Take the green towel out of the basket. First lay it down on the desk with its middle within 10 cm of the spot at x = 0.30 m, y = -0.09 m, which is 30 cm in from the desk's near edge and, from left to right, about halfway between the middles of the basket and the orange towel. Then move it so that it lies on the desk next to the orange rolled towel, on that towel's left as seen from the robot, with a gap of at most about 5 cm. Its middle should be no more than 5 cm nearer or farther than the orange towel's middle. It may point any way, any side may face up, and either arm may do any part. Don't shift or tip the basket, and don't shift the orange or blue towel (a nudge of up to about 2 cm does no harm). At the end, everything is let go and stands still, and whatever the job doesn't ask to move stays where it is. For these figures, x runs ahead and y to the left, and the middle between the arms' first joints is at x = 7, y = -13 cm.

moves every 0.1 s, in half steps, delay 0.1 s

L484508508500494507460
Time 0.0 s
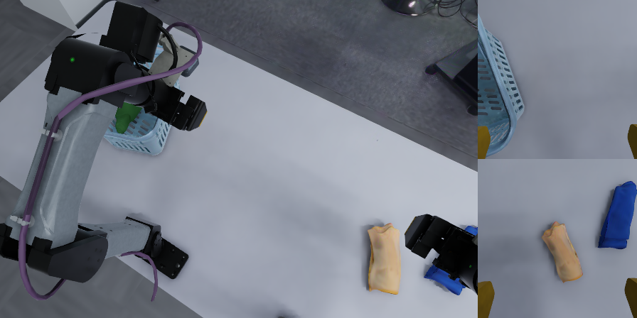C567 R585625265527587541585498448093 L469630336524590538584500446093

L465516516501490513460
L443528525501484521477
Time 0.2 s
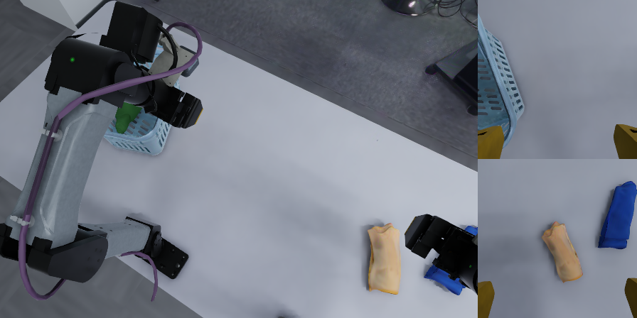C567 R585625265527587541585498448093 L468630336523590537584501446054

L423536535501478529500
L424532536504478530500
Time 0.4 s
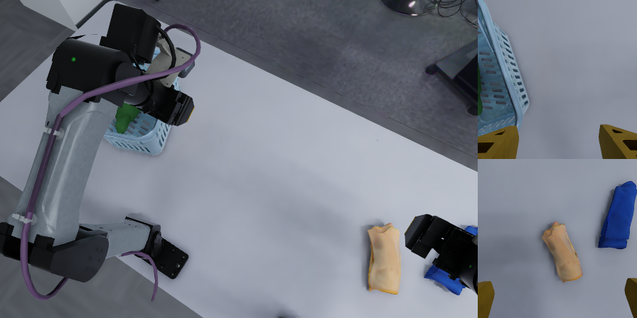C567 R585625265527587541585498448093 L462634339513592538588507453051

L423530539505478532500
L418530542506478534500
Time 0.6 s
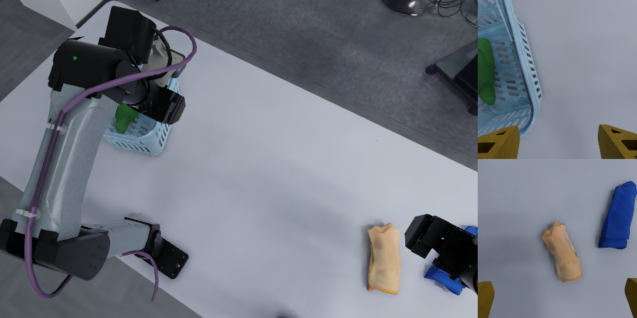C567 R585625265527587541585498448093 L457637341505592538590513458051

L421528540505480532500
L420532541504478535500
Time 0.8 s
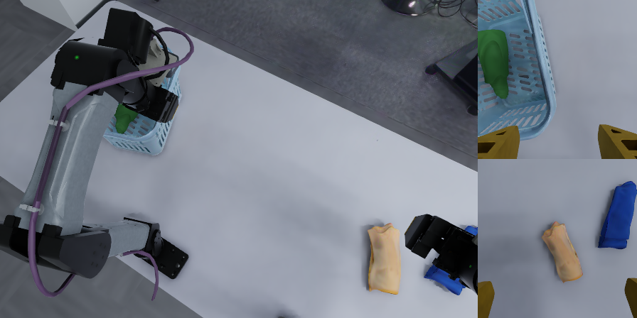C567 R585625265527587541585498448093 L452639343498592539591518462051

L418534542505478536500
L423532539504478535500
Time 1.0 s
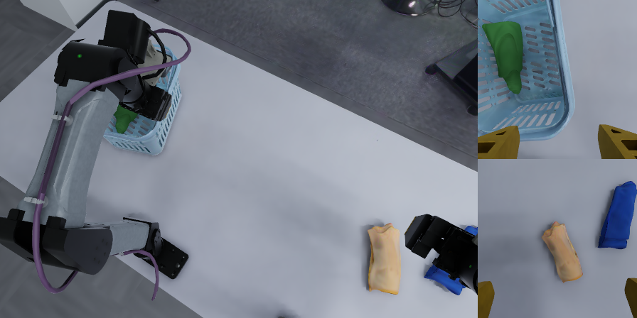C567 R585625265527587541585498448093 L447642345489592538591525467051

L422536542504478535500
L422538542506478534500
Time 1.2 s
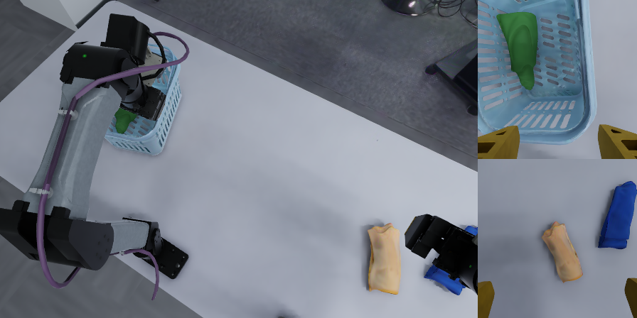C567 R585625265527587541585498448093 L441646348479590537590533472051

L429538538505480532500
L432544538504486526500
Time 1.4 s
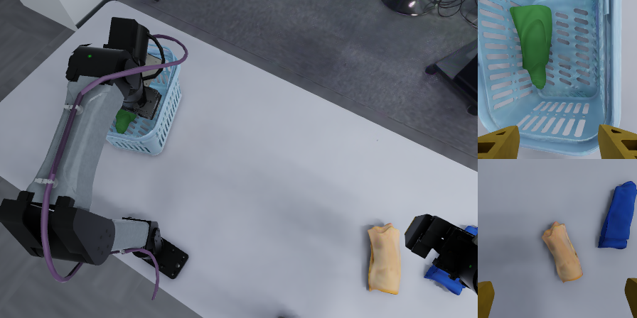C567 R585625265527587541585498448093 L437650350473589536590537476051

L436548541502490520500
L431556541499492517500
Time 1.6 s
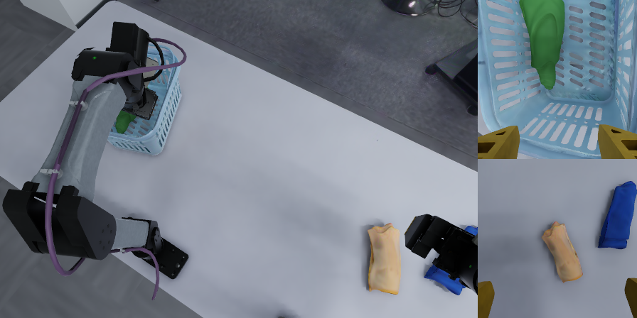C567 R585625265527587541585498448093 L433654352468588535589541478051

L446542535498496513500
L455544534500498512500
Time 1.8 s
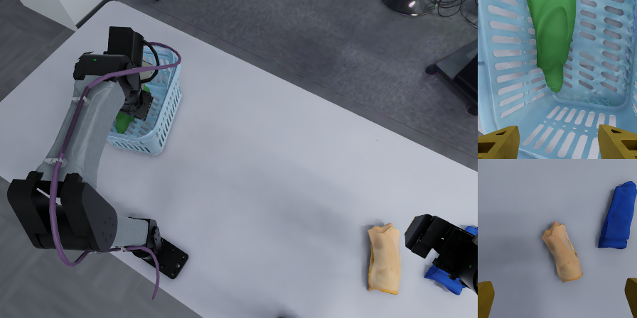C567 R585625265527587541585498448093 L429659354465588532588542480051

L462544530500500512500
L463548527497498511500
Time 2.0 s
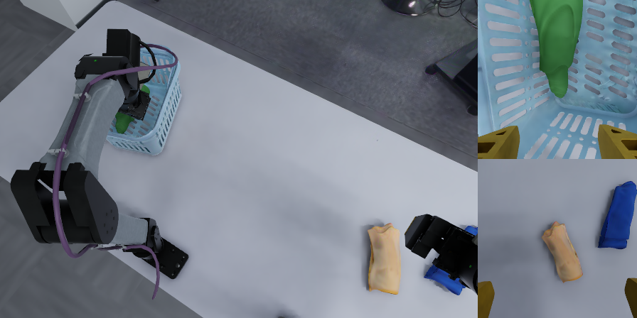C567 R585625265527587541585498448093 L426664356464588532588543479051

L464544526497498511500
L467534522499498510500
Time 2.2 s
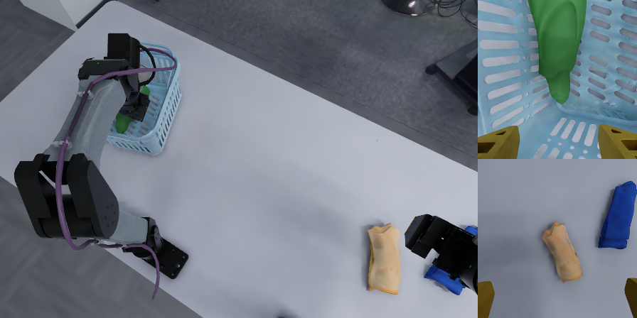C567 R585625265527587541585498448093 L425667358463588530587544479051

L473522516501498509500
L475518513501498509500
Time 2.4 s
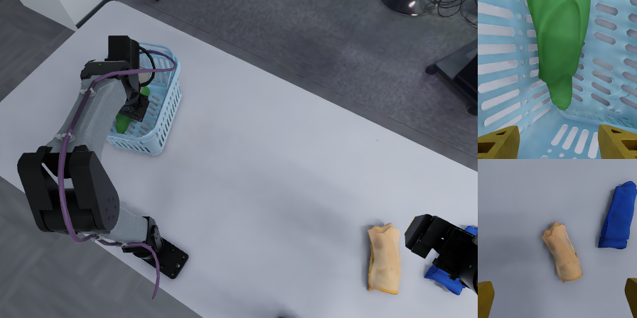C567 R585625265527587541585498448093 L423669359462587531587545479051

L478516511498498508500
L476518507498498508500
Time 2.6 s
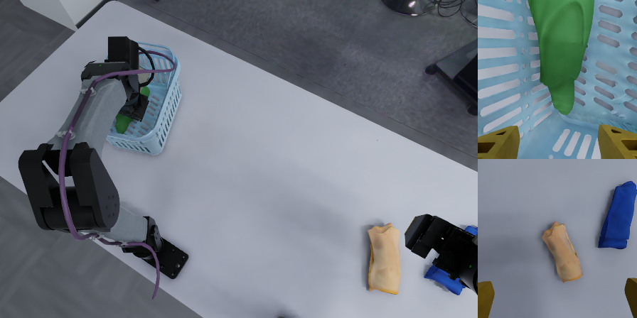C567 R585625265527587541585498448093 L423670360462587531587545480051

L478518506497498507500
L477518504498498508500
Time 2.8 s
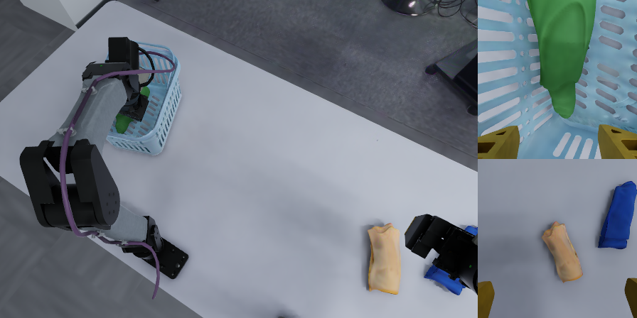C567 R585625265527587541585498448093 L422671360462587531587545480051

L478518506497498507500
L479516503495498508500
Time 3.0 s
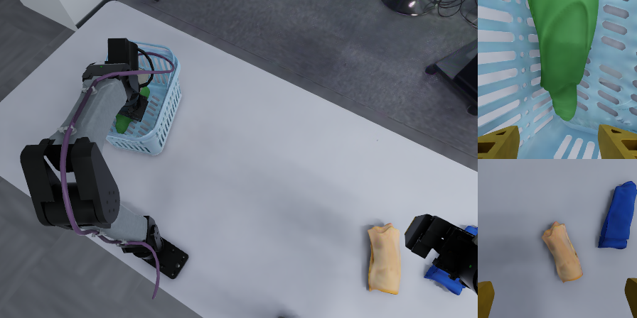C567 R585625265527587541585498448093 L422672361461587531587546480051

L482512501497498507500
L486506499497498507500
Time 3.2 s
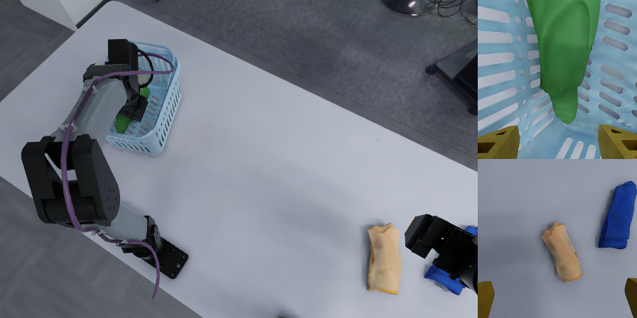C567 R585625265527587541585498448093 L421673361461587530587546479051

L486504499497498507500
L485502498497498507500
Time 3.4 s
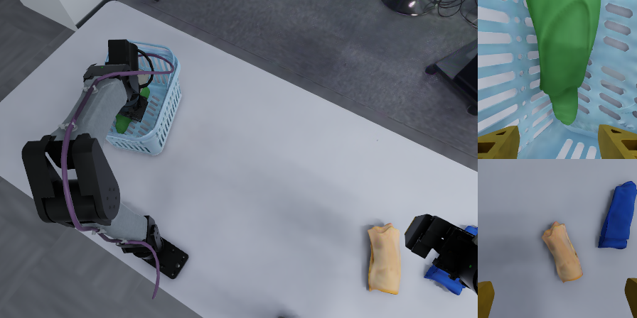C567 R585625265527587541585498448093 L421673361461587530587546480051

L487502498497498507500
L487502498499498505500
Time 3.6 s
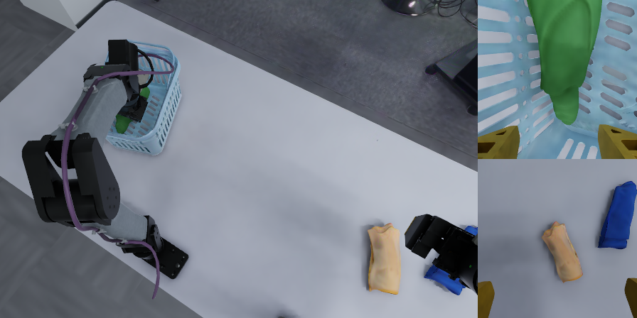C567 R585625265527587541585498448093 L420674361460587530586547479051

L493500500
L495500499
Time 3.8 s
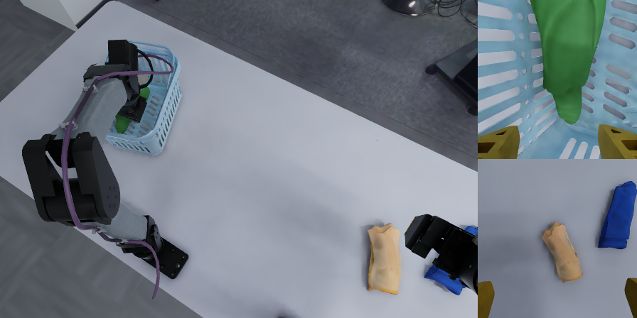C567 R585625265527587541585498448093 L420674361459586529586548480051

hold
hold
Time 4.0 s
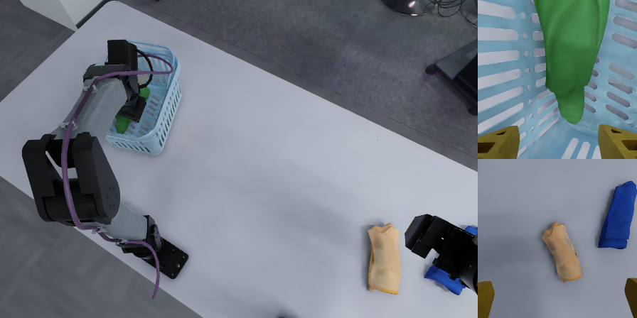C567 R585625265527587541585498448093 L419673361458586529585548480051

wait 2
L495510496
L490520495498498501500
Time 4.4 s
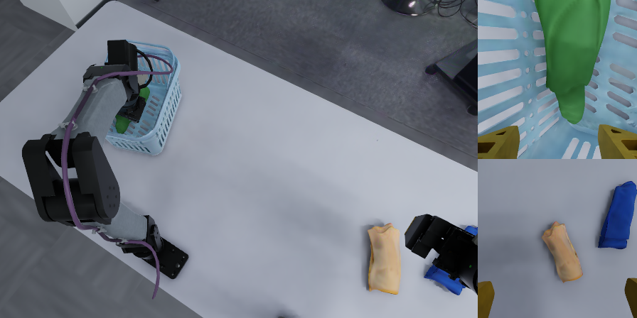C567 R585625265527587541585498448093 L419675361458586529585548480051

L477540488495498503500
L468554486493496504500
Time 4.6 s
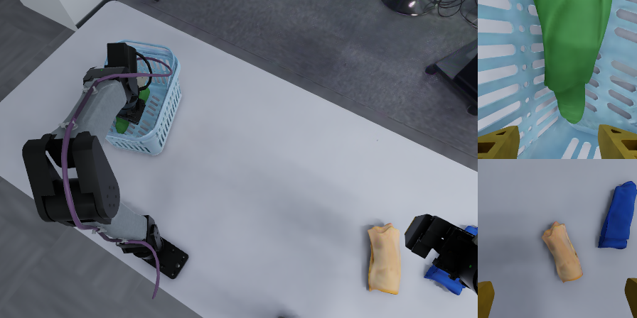C567 R585625265527587541585498448093 L418677360458586527585548480051

L472566489493498504500
L484566496
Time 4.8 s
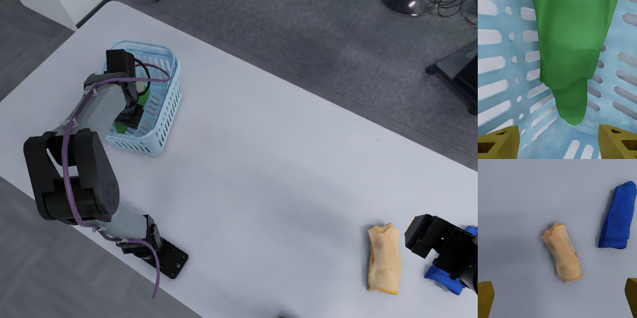C567 R585625265527587541585498448093 L415683357456587523585548479051

L494552506
L500540512508502502500
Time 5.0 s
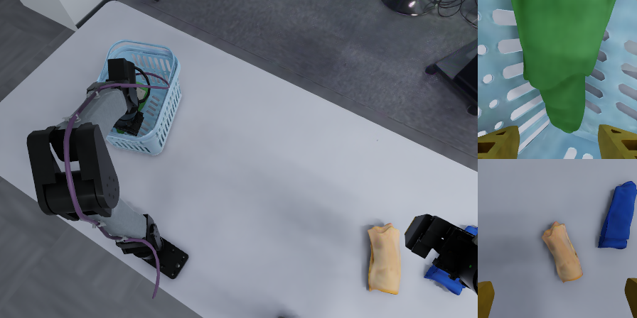C567 R585625265527587541585498448093 L414689356456587521585548478051

L499530514508500502500
L501526513507500500500
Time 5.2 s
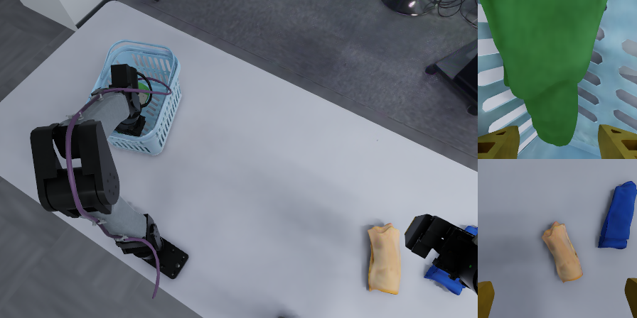C567 R585625265527587541585498448093 L414692356456587523585549479051

L501524513
L503524510
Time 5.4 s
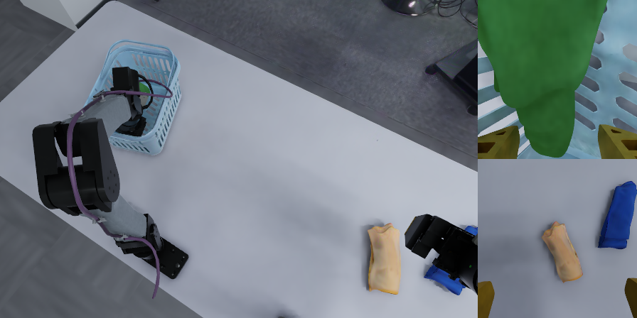C567 R585625265527587541585498448093 L414693357455586524584550480051

L505520504
L507518500
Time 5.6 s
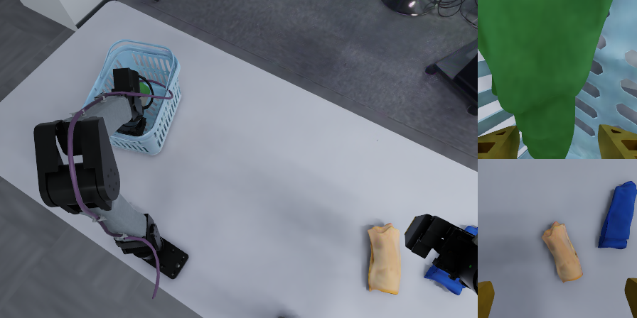C567 R585625265527587541585498448093 L413694358454585525584551481051

L515514498498500492500
L521514497497500488500
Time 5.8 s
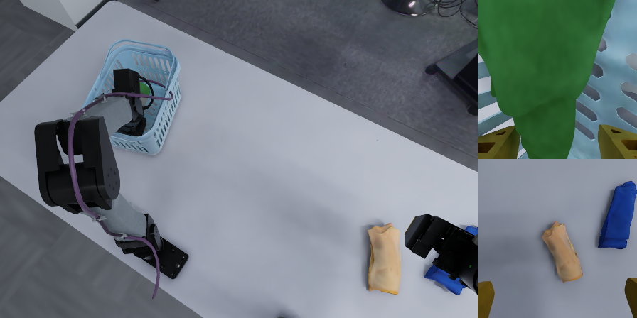C567 R585625265527587541585498448093 L413694358454585525584551481051

L539512495495496475500
L558510496495492464500
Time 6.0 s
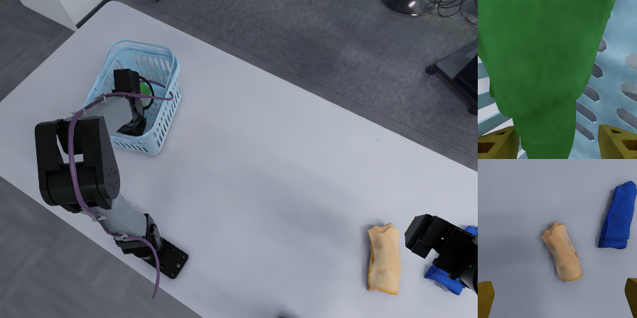C567 R585625265527587541585498448093 L413694358454585525584551481051

L572508496493488453500
L580508494493486449500
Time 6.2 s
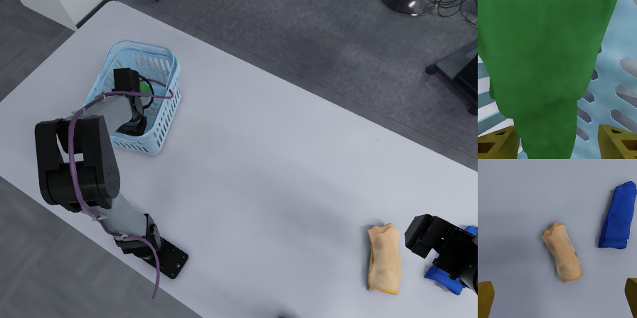C567 R585625265527587541585498448093 L416694358461589524589543485051

L575506493491488454500
L567506490491492461500
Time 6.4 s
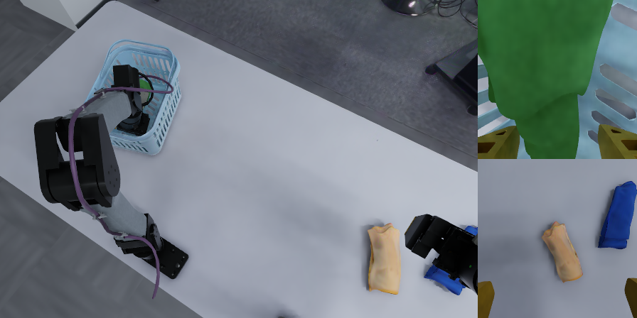C567 R585625265527587541585498448093 L419695358467592522592536487051

L550488494492496472500
L537470499497498479500
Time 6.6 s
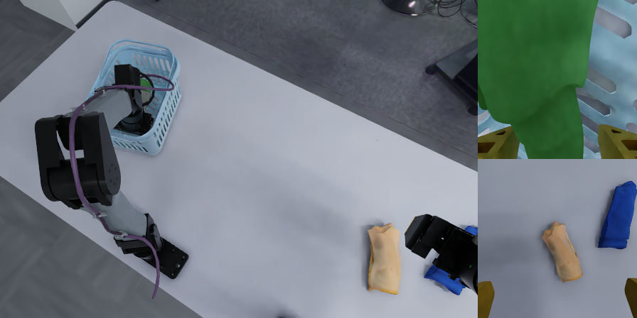C567 R585625265527587541585498448093 L422696357472594520594530487051

L526434508498498485500
L520406514500498488500
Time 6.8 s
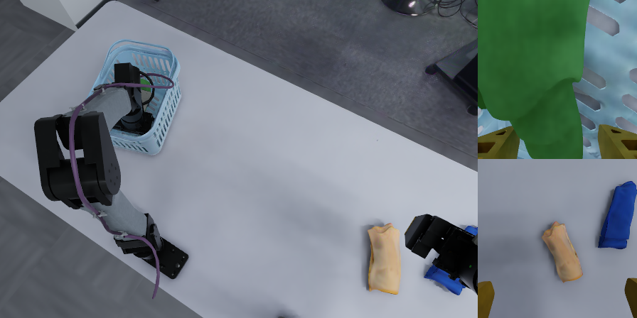C567 R585625265527587541585498448093 L423693358475595518595528487051

L516408527507492491529
L516430527509488492529
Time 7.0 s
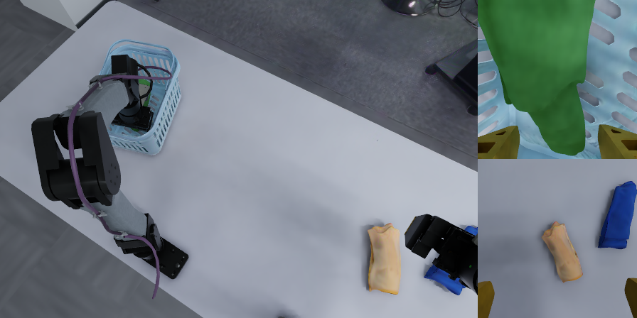C567 R585625265527587541585498448093 L422687361474595520595528488064

L516452523509484492515
L517464520508486493500
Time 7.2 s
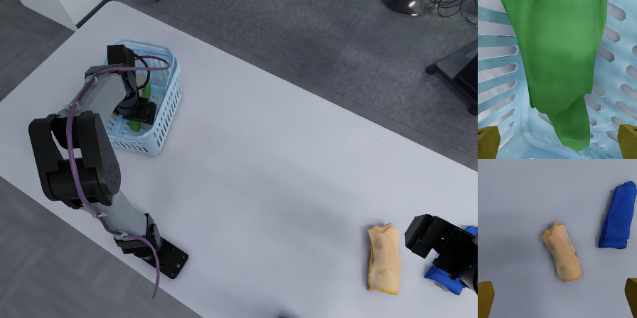C567 R585625265527587541585498448093 L422684363474594522596528492079

L516468523508488493500
L517478518506490494500
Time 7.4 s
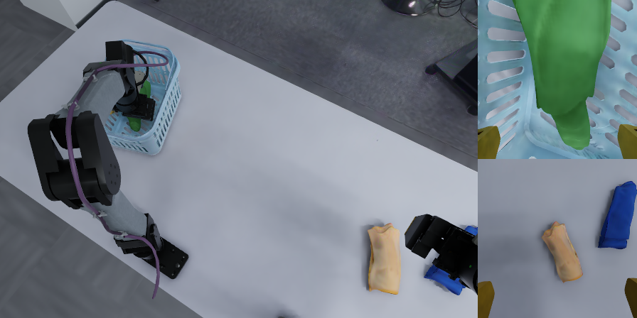C567 R585625265527587541585498448093 L422682365474594524596527497079

L516482516504492495500
L517484518502492496500
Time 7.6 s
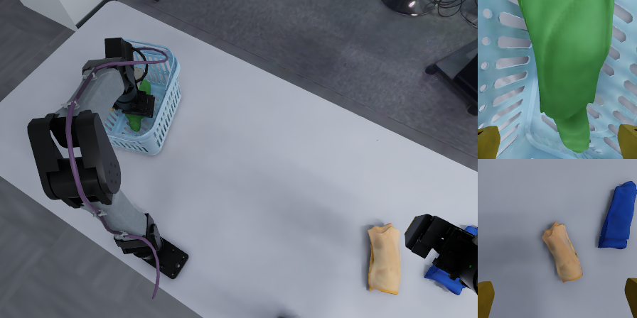C567 R585625265527587541585498448093 L422682365474594524596527498079

L515482521505492497500
L514480524505492497500
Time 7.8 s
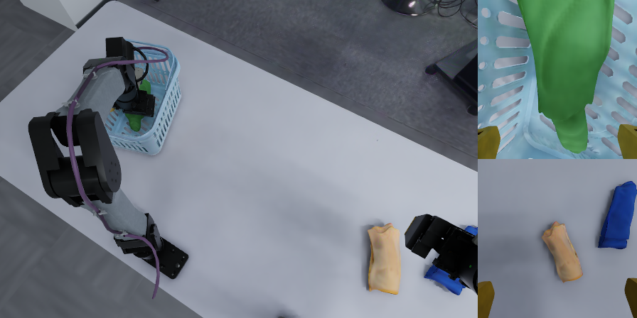C567 R585625265527587541585498448093 L423682367474594523596527500079

L512480521505492497500
L513480518503494498500
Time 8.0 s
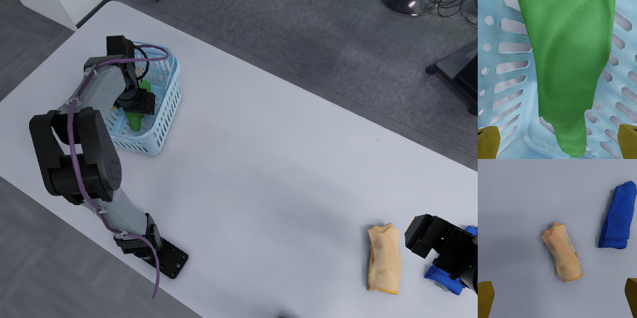C567 R585625265527587541585498448093 L422682368474594524596527501079

L513482511
L515486505
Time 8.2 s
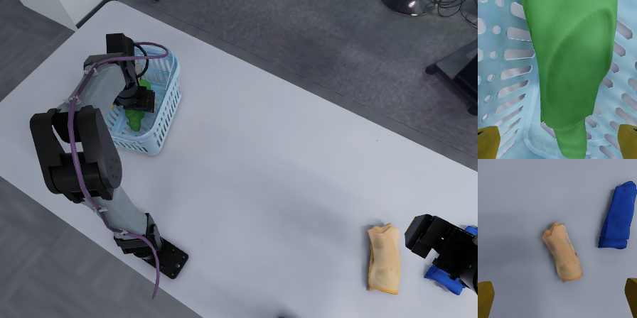C567 R585625265527587541585498448093 L422681368473593524596527503079

L515486505
L515486505
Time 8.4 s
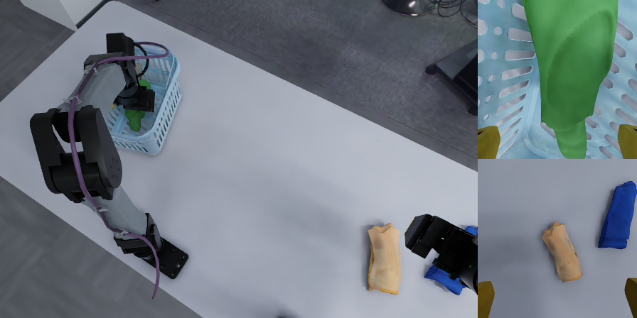C567 R585625265527587541585498448093 L423681369474593524596527503079

L512488504
L507494500
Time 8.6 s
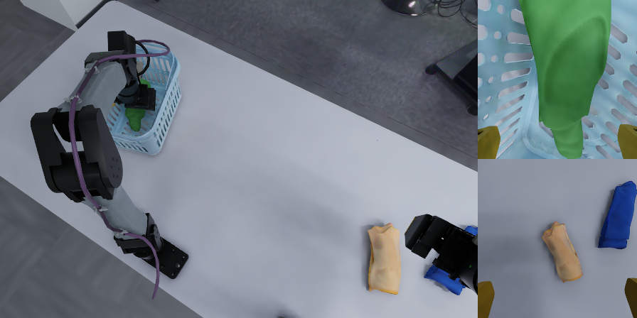C567 R585625265527587541585498448093 L424680369474593525596526503079

hold
hold
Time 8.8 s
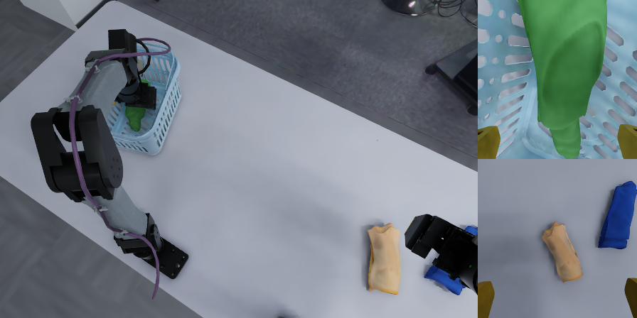C567 R585625265527587541585498448093 L424680369474593524596526504079

hold
hold
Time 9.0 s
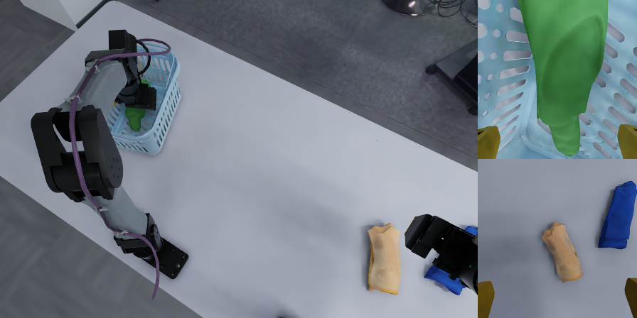C567 R585625265527587541585498448093 L424680369474594524596526504079

hold
L501506506501504502500
L500514512502506503500
L498534524504510511500
